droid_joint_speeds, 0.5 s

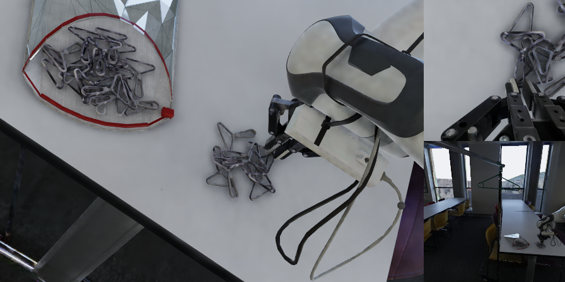R joints -28 53 -3 -81 5 134 2, 623 -365 17, 0 0 -100, 58 82 0, 12. Camera 302 210 696, 38 -52 -76, -22 -85 47

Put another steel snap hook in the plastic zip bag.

[0.01, -0.11, -0.01, -0.04, 0.00, -0.06, 0.01, 1.00]
